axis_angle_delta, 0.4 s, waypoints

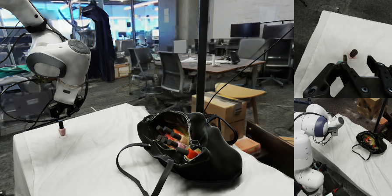R 443 362 106, -16 55 -82, 96 28 0, 50. Camera 319 -477 421, 51 80 -31, 84 -55 -4

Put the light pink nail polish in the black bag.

position: -0.5 1.8 -2.9; rotation: 0.00 0.99 0.10 0.3
